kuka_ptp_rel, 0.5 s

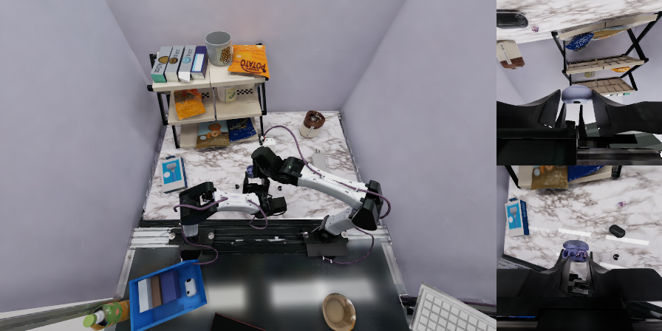R joints 58 85 75 -39 25 40, 244 0 213, 66 30 -69, 22 -95 -20, 32. L joints -78 105 65 -46 -67 103, 236 19 166, 91 17 -38, -12 98 15, 63. Camera -166 47 964, 49 0 -87, -1 -100 0

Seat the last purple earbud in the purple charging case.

R: PTP_REL {A1 -12.93, A2 -1.28, A3 -1.75, A4 3.60, A5 -13.08, A6 -15.34}
R: GRIP(31.2)
L: GRIP(22.1)
